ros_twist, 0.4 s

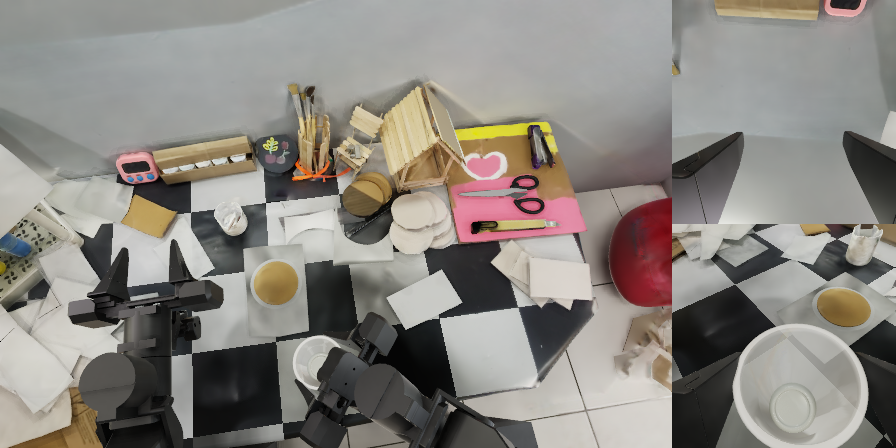R 202 26 84, 51 65 -56, 78 -62 0, 73. L 367 236 182, 100 1 0, -1 100 -9, 66. Camera 149 4 750, 37 -5 -93, -13 -99 0

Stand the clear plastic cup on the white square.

right_twist: {linear: {x: 0.000, y: 0.000, z: -0.004}, angular: {x: 0.00, y: -0.01, z: 0.00}}
right_gripper: {position: 0.086}
left_twist: {linear: {x: 0.000, y: 0.000, z: 0.000}, angular: {x: 0.00, y: 0.00, z: 0.00}}
left_gripper: {position: 0.068}
